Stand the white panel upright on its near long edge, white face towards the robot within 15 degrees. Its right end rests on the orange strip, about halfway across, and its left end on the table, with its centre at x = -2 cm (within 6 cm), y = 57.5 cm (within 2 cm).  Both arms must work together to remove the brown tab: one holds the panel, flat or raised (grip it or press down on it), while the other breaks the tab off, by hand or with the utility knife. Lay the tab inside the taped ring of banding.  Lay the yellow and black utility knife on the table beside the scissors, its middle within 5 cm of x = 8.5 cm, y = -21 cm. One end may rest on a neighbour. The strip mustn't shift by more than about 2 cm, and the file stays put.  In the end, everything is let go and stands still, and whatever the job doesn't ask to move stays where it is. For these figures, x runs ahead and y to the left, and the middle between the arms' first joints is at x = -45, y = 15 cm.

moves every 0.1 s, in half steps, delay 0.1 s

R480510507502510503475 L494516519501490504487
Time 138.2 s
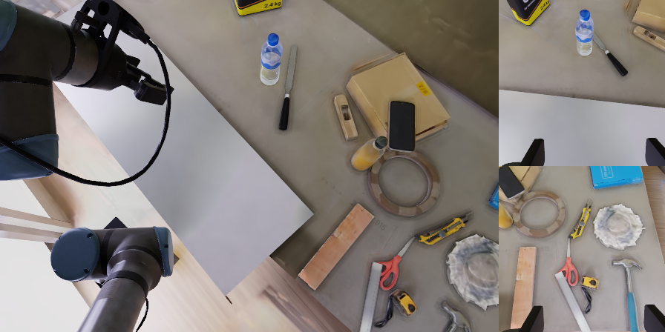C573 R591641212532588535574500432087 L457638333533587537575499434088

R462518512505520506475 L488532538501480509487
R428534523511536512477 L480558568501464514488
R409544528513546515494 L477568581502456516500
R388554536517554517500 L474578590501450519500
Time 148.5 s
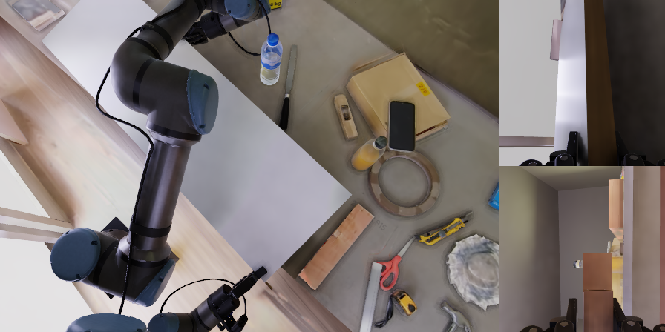C573 R513740246576471559521596520030 L438726422408538487532589531032

R500518497508500497500 L500470497504500502469
R500510497506502498500 L502476499501502502469
R502508499 L502480499
R502508496498500504518 L503486500
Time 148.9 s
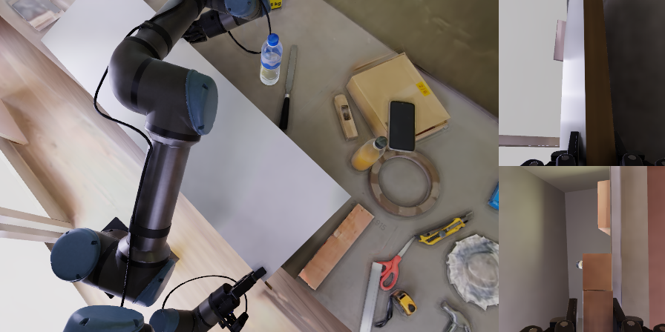C573 R513743246575467557523594524030 L438722421408537487531589532030

R501512494494500509518 L503490500
R509512474497504510517 L501492502
R514514458500510507500 L501492502
R522512442502512503500 L502492503
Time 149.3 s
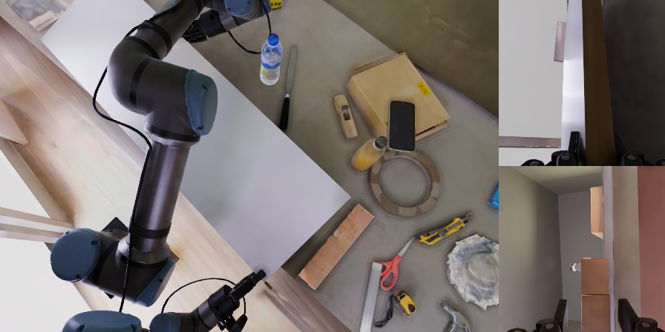C573 R514745243577471557520596522048 L438722421408537487532589532030

R522512442502514503500 L502494503
R516508464501508502500 L501496502
R507506485
R502502499
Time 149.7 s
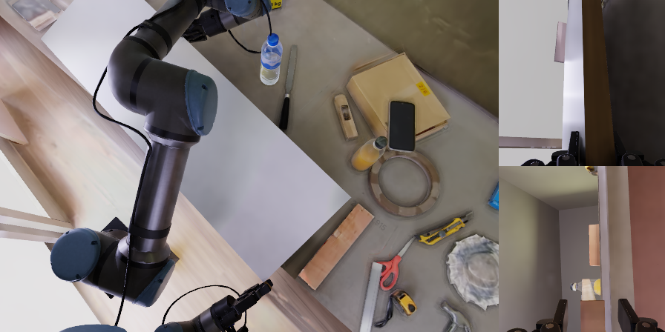C573 R517747235581472551520596522048 L438721421408537488532589532029

hold
hold
hold
hold
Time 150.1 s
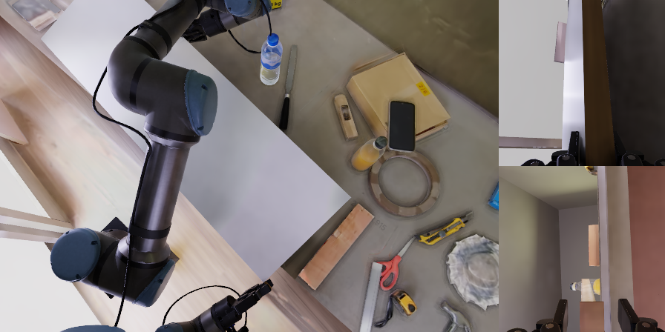C573 R518747235581472551520596522048 L438721421408537488532589532029

R500498500
R500496500
R500496500500500500460
R500498500500500500460
R501498502500500500460
R501498502500500500470
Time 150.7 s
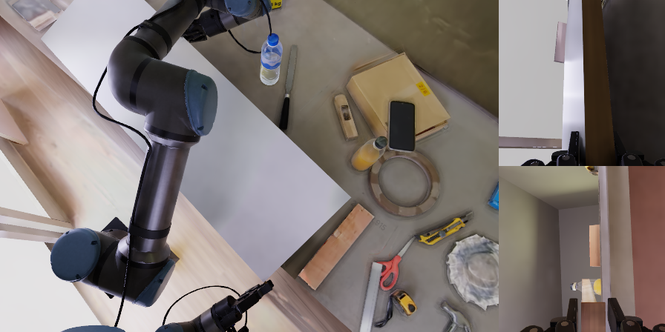C573 R518747235581472551520596522025 L438721421408537488532589532029

R502498499502508503480
R502500496504516505480
R501502494506522505480
R500502493505522504490
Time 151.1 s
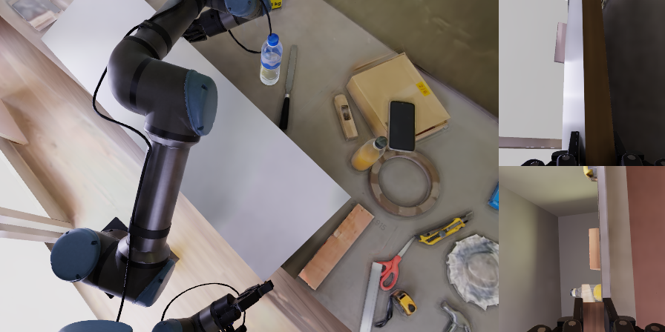C573 R518747234585473545519596522020 L438721421408537488532589532029

R496498478504516502490
R496496464501510502490
R498496470
R498500487
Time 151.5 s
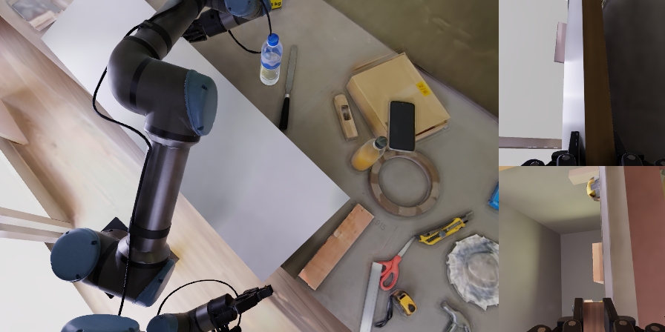C573 R517746230589473538520596522020 L438721421408537488532589532029

hold
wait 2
R494490502491498511490
R491478504484496522490
R486456505470494537490
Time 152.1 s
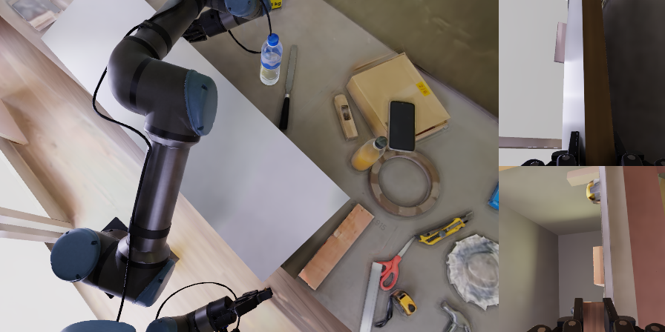C573 R517745229589477539517597519020 L438721421408537488532589532029

R485446506461492545490
R491434509456492556490
R500432510458494562490
R514428512462496567490
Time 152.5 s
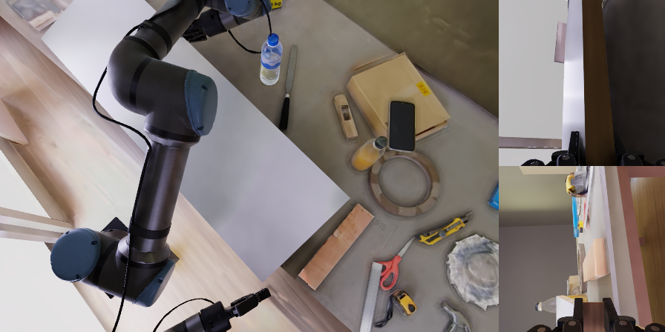C573 R515735231589513544487599496020 L438721421408537488532589532029

R524426512463498568490
R536428519463496568490
R540428521463496568490
R557440535460488561490
